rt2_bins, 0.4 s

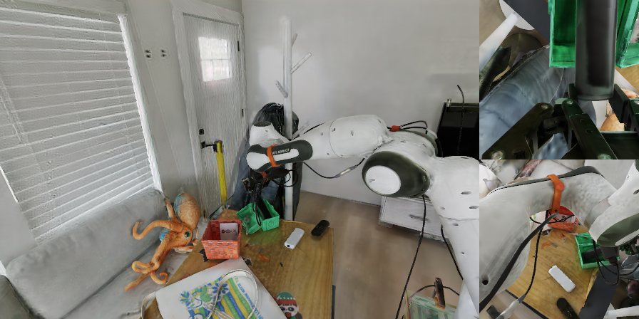R 716 -241 100, 18 -11 -98, 62 79 2, 38. Camera 281 572 635, 49 -79 -37, -86 -51 -6

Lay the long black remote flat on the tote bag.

0 128 128 153 122 121 128 255
